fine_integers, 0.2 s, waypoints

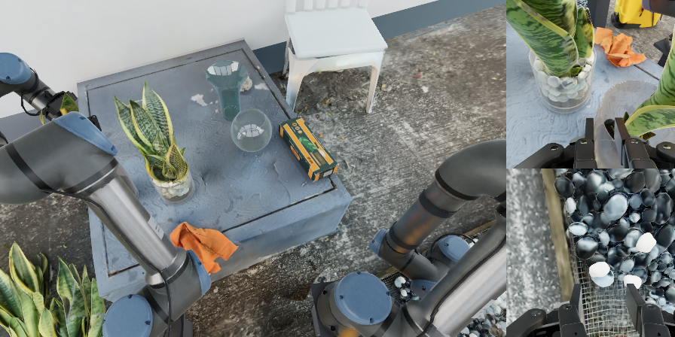R 104 -591 134, 0 0 -100, -98 -19 0, 42. L 523 432 526, -47 -62 -63, -84 53 10, 20. Camera -104 -25 1251, 55 -3 -83, -10 -99 -3
10383,-59107,13403,24167,-20039,28,4179,52257,43170,52615,11468,-19756,4263,2046

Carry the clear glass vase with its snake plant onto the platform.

10396,-59110,13398,24149,-20052,4,4217,51309,41935,50975,11443,-19756,4266,2110
